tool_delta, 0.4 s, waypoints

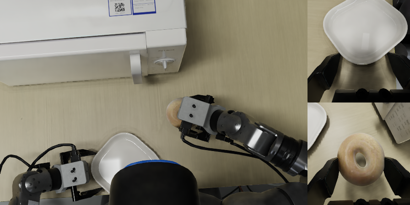R 75 886 121, -59 77 25, 30 -8 95, 63. L -141 939 -12, 73 67 14, 19 0 -98, 80. Camera 959, 0 99 16, 100 0 0

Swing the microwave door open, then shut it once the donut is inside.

R500500500500500500481 L531501536508500493501
